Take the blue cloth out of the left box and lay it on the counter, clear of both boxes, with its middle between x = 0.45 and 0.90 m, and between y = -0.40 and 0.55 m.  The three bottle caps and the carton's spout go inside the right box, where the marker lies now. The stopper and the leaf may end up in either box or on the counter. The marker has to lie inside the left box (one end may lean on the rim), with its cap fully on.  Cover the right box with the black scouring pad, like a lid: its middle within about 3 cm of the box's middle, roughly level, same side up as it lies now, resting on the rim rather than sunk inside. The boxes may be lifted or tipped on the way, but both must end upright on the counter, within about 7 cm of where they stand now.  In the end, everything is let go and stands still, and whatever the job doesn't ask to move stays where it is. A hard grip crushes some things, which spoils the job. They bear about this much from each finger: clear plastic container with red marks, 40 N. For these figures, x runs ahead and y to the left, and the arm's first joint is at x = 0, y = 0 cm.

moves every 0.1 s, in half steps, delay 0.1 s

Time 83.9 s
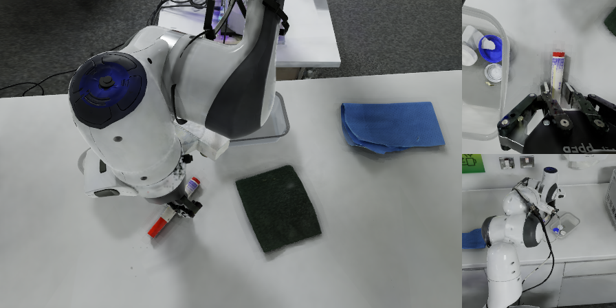C564 R478639293500600500581500441027e516535400

R500502498500500500478
R500502498500500500482
R498502498500500500482
R498502498500500500482
R500502498
R500502498
R498502498
R498502498
R498502498
R500502498
R500502498
R498500498
R498466498
R498432498500504500490
R504388508
R511352524502508500490
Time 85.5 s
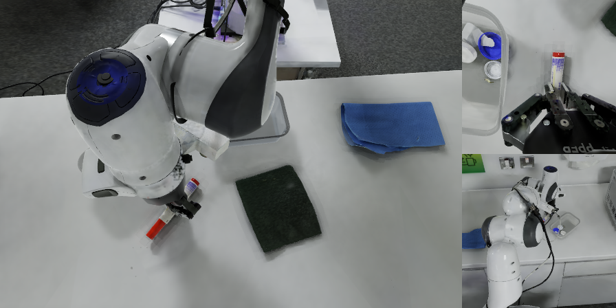C564 R478636291500600499581499441017e516534401

R530368555504518498490
R545400578506528498490
R560438597506534500490
R550470590508526500490
R554484594506526500490
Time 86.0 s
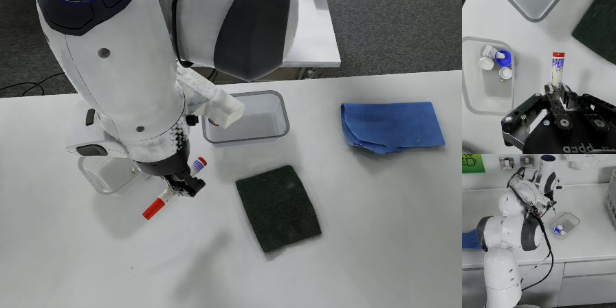C564 R483618296501600498574498433018e518526409

R552488596504528500490
R557488602502532502490
R548486590500526502490
R552484592500526500490
R552484596500528500490
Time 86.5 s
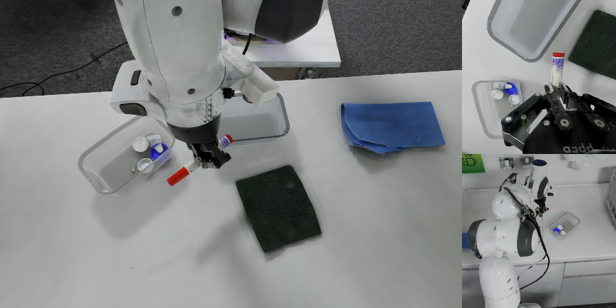C564 R493618308500600501563500423018e520518419

R557486602500532500490
R546486588498526500490
R550486590498526500490
R552486592498528500490
R558488600498532500490
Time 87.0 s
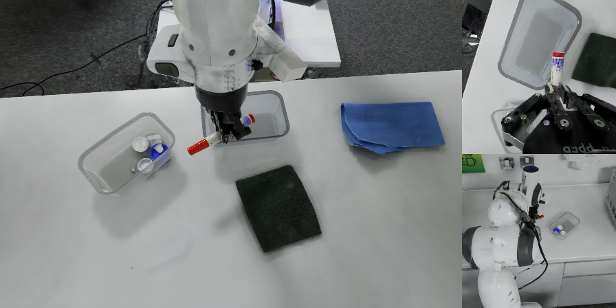C564 R502618321500600501551501414018e520513431

R550488584498526498490
R543512576498522498490
R535536565498520498490
R529554557498518500490
R520560543498514502490
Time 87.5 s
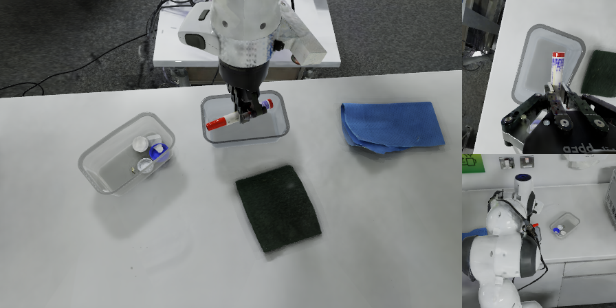C564 R510621332501600501539500408018e519509441

R511552532498508502490
R505542520498506500490
R501534512
R500528508
R500524506
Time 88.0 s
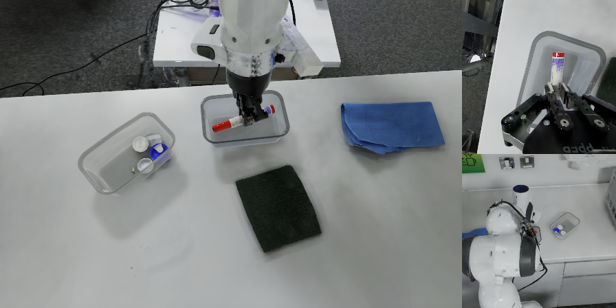C564 R512631336500600500537500407018e520509440

R502522504
R502520504
R504518504
R504518504
R504514504
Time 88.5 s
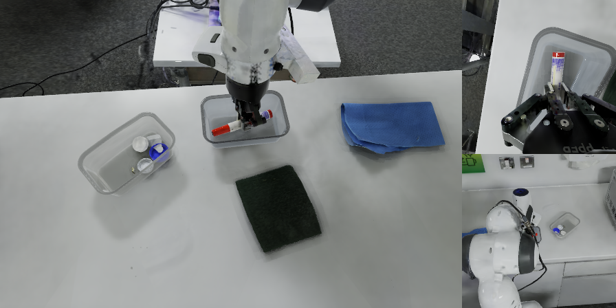C564 R511635336499600500537500407018e520510438

R506508504
R506502504
R506500504500504496490
R508498504500504496490
R508498504500504496490
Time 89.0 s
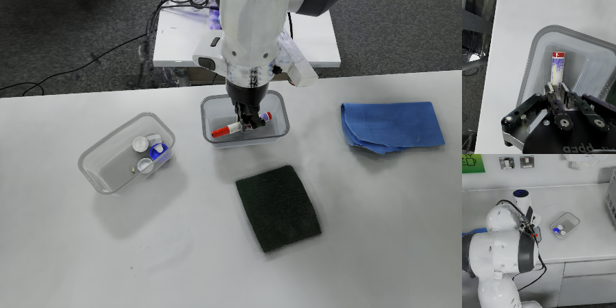C564 R511637336499600500537500407018e521510437

R506498504
R504498504
R502498502
R502496502
hold
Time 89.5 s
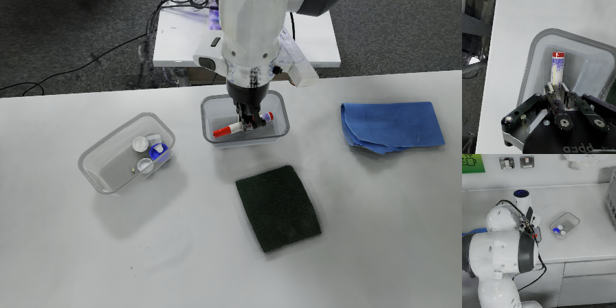C564 R512637336501600500535500406018e521510437

hold
R498496502
R498496502
R498496502
hold
hold
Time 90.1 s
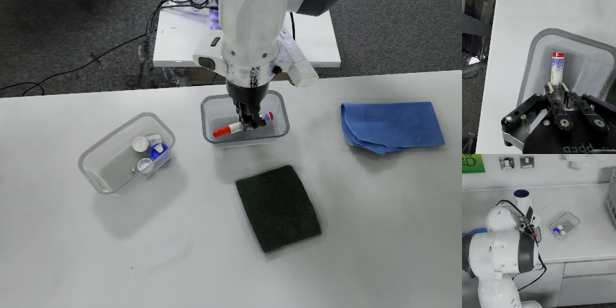C564 R512637336501600500535499406018e521510437

hold
hold
hold
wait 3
R500500500502500500514
R500500500502500500512
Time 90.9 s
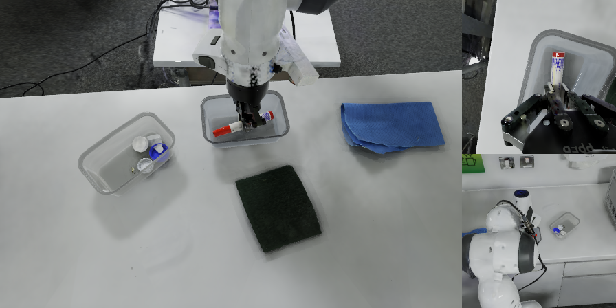C564 R512636336501600499535499406018e520510438

R500500500502500500512
R500500500502500500505
hold
hold
hold
hold
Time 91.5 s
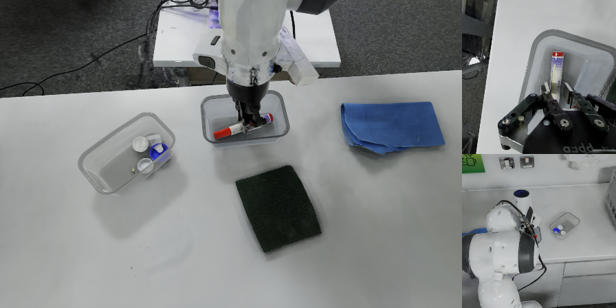C564 R512636336501600500535500406029e520510438

hold
hold
hold
R500468498
R500434498
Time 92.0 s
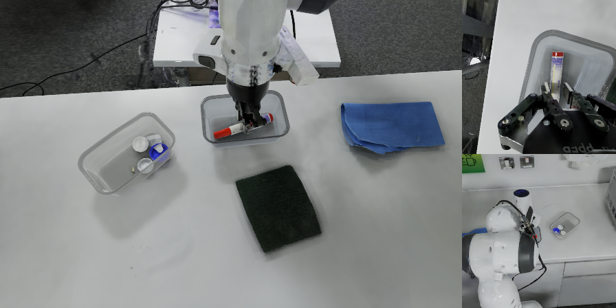C564 R512636336501600500535500406029e520510438

R498404500500492504500
R496386502502484510500
R502390496505470516500
R511404485507458520500
R519436475509450524500
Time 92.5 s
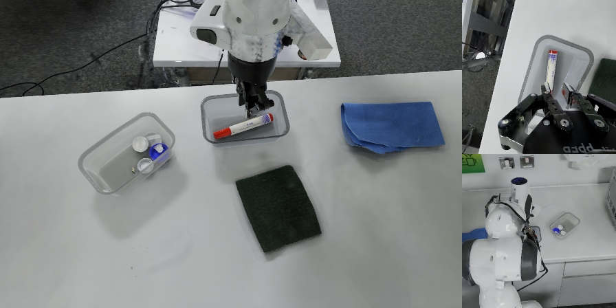C564 R513619336499600503543503410029e519509444

R523466467509448526500
R524488459511446528500
R524502449511446528500
R527510439513446527500
R531512431513446527500
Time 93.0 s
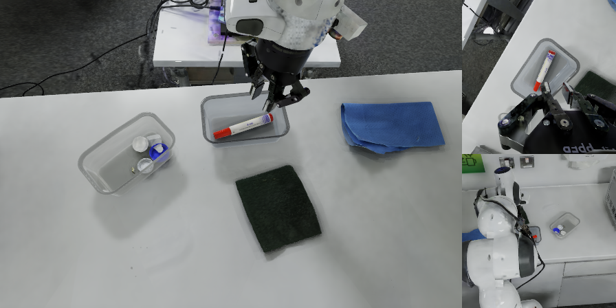C564 R519611332485599505567514427029e522509442

R533512426513444527500
R537512422513444527500
R537512422513444527500
R537510422513444527500
R539510422511444528500
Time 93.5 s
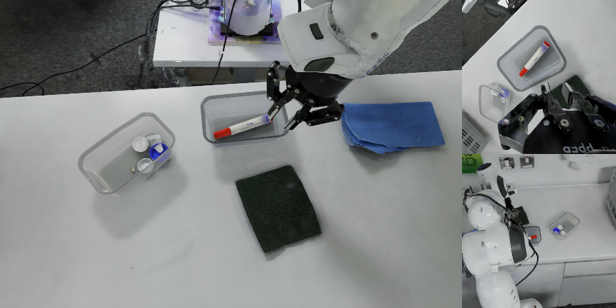C564 R526611322470595505584529454029e528513432

R539510422511446528500
R541510424511446528505
R541512424513446527505
R529512441509460520500
R526512443509462518500
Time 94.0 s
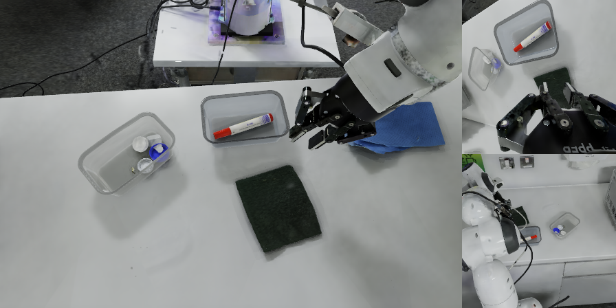C564 R534611311456590499589543484034e534518423

R522512447509464518500
R520510449507466518500
R520510457507472516500
R518512463505476514500
R516512465505478512500
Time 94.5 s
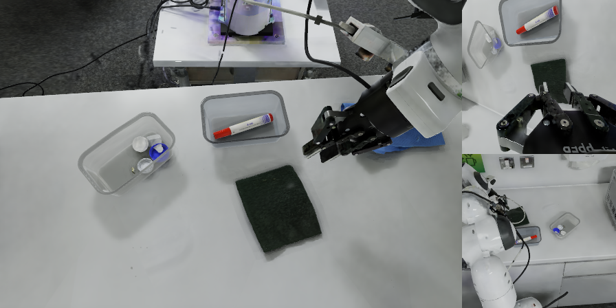C564 R538611305450587495587550502034e537521419

R515512467505478512500
R515512467504480510500
R515512469504480510500
R515512469504480510500
R513512473502484510500
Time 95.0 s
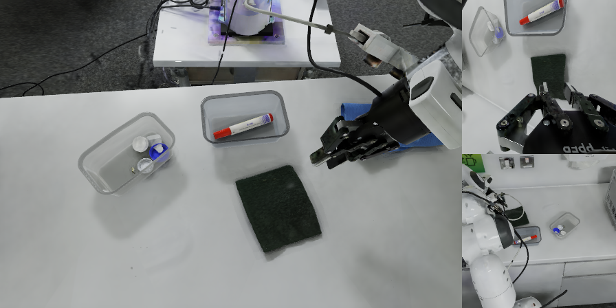C564 R541611301448585492584553511034e539523417

R509514478502488508500
R507514482500490506500
R505514484500492506500
R503514486500492506500
R503514486500492504500
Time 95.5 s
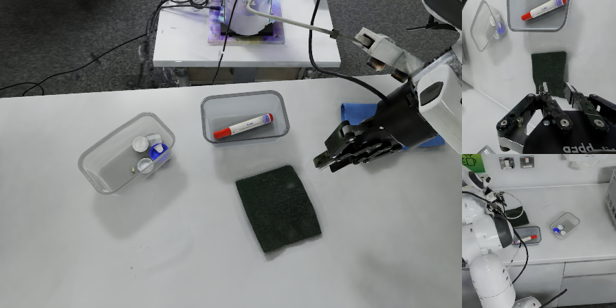C564 R541611300446584491583554515034e540524416

R505514488500494504500
R503510488
R502506490
R500502492
R498498496
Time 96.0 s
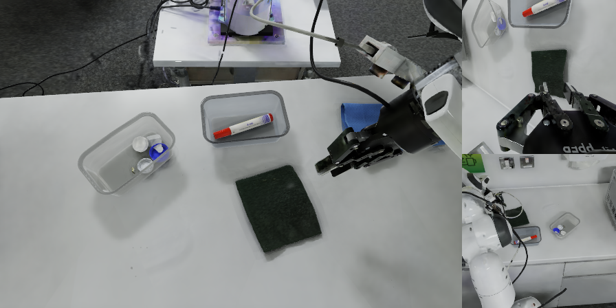C564 R542613299444582490581557517034e541525415

hold
hold
hold
hold
hold
hold
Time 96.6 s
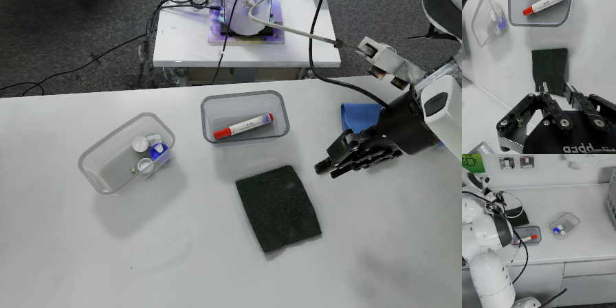C564 R542613298445583489581556517034e541525414

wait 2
R496524502497496512500
R494548502493494524500
R496574502490492536500
R500592500488492543500
R502598498486490547500
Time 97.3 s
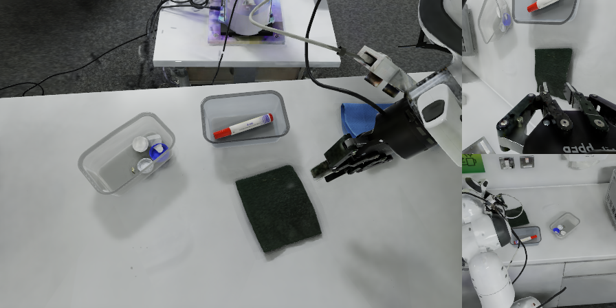C564 R541618298436576485573565519034e543527413

R498596494484490547500
R490576490488494535500
R481556487491498520500
R471528483492502508500
R463508480494502504500
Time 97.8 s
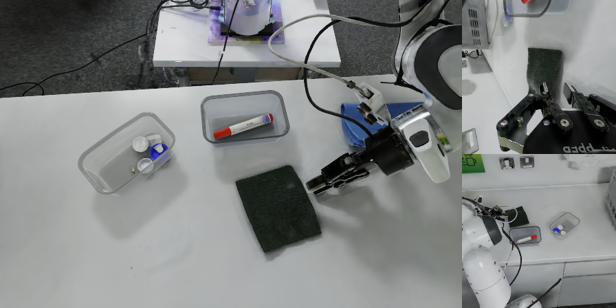C564 R540634298423559477556581520034e550534408

R461502482494502502500
R461502482
R467500487
R476496491
R482480493
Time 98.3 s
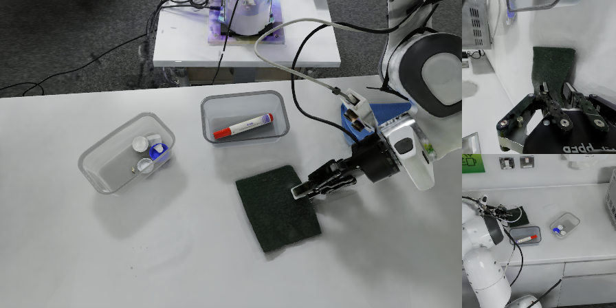C564 R534634296422558477555581518034e549535407

R484466495
R482452493498500500465
R478438493500500500465
R476436495500500500468
R474440497500502500478
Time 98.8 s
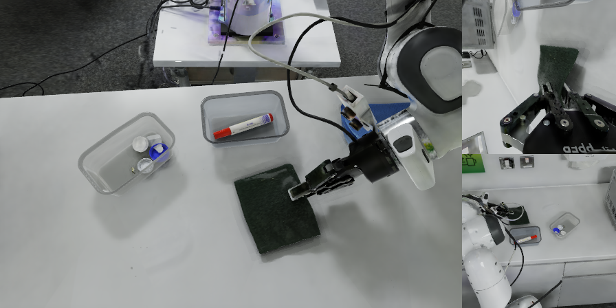C564 R532629294422558476555581517017e548533408

R480458501500502502487
R488476507500502502492
R494490510502502502493
R496494510502502502493
R496494510
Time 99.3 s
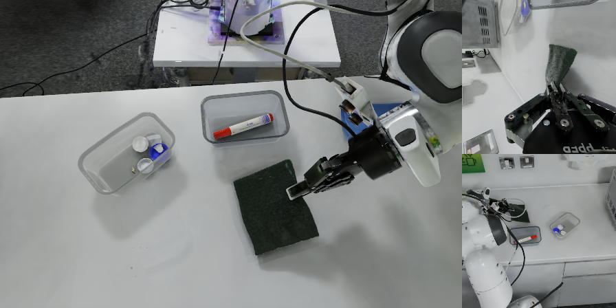C564 R529624293422558476556581517006e546531410

R496494510
R496494510
R496494510
R496494510
R498494508
R500496506
R500498504
hold
